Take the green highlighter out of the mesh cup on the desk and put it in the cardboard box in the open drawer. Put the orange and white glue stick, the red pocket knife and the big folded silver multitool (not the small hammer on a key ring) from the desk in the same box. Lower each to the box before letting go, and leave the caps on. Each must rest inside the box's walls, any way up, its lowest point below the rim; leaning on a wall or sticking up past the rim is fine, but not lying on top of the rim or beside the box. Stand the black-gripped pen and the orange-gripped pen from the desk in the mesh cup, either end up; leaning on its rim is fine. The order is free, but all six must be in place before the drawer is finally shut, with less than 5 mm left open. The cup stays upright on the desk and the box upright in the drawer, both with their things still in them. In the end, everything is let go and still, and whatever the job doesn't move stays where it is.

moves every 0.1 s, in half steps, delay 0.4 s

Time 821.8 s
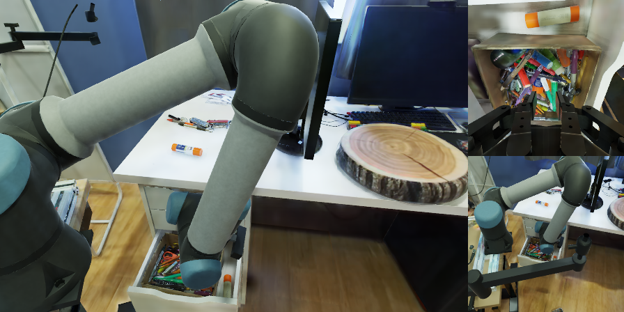C535 R482683368465593508485502401027

R557332482503496492500
R544328476503496492500
R528326472503494492500
R510330469503494492500
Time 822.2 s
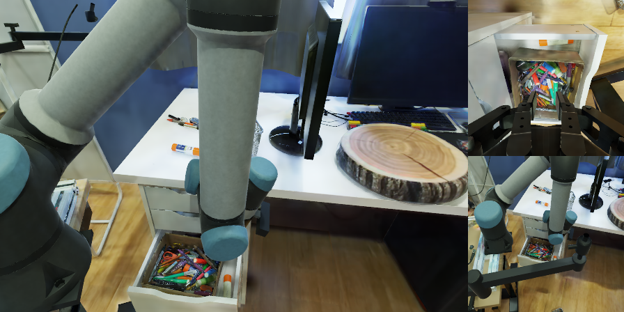C535 R498657367469595509488506401027

R494336469503494492500
R478346469503494492500
R466356469501494492500
R456370470501494492500
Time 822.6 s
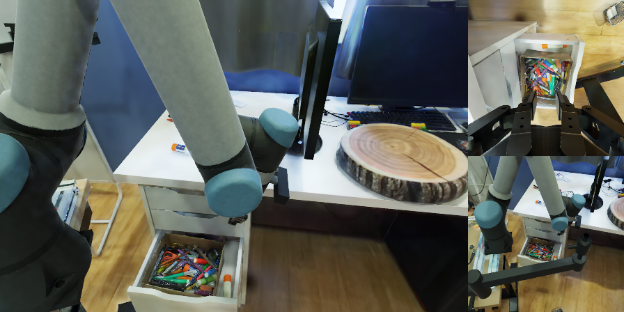C535 R505626363473596510491508401027

R449384471501496492500
R443400474501496494500
R442416478501496494500
R444430480
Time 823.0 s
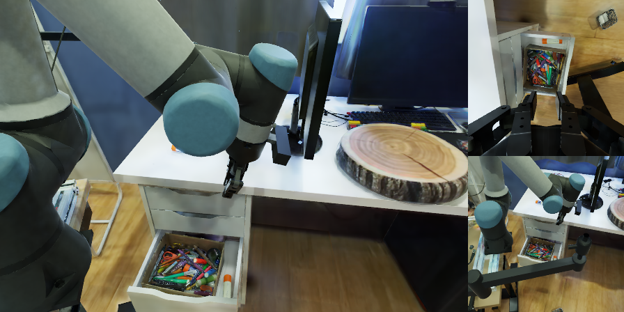C535 R500599358477597511495510401027

R450446483501496496500
R457458486
R469472492
R481484493
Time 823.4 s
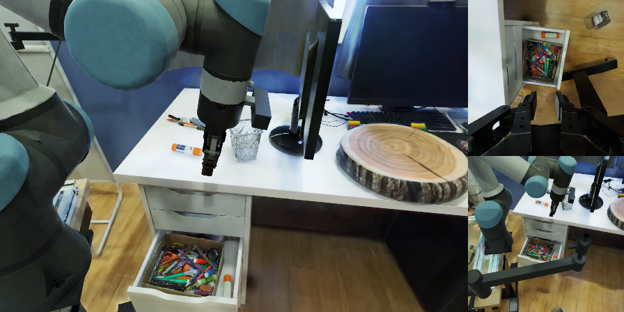C535 R490581354480597511498511401027

R492494497
hold
hold
hold
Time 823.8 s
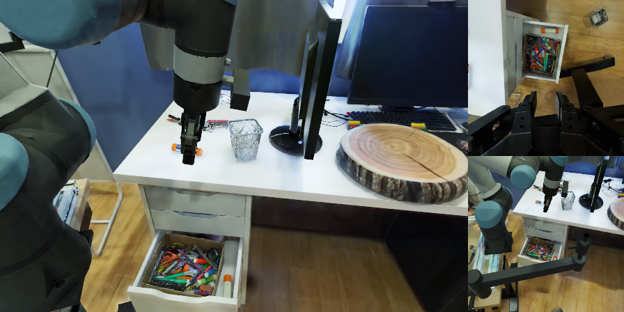C535 R483574352482598511500511401027

hold
R506498503
R522490513498498498500
R544482530
R567476554494498497500
R586476580492498497500
R600480610491498495500
